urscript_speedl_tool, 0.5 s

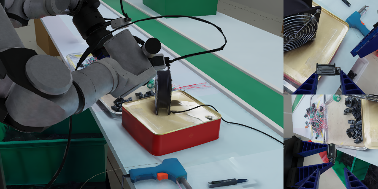R -55 411 1074, -5 42 90, 18 89 -41, 37. L -63 429 1126, 55 63 -55, -52 -26 -81, 33. Camera 603, 0 41 91, 100 0 0

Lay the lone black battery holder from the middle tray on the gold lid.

speedl(in_tool([0.005, 0.001, 0.042, 0.00, 0.00, 0.00]), a=5) # right
rq_move(167) # right
speedl(in_tool([0.001, 0.000, 0.000, 0.00, 0.00, 0.00]), a=5) # left
rq_move(255) # left
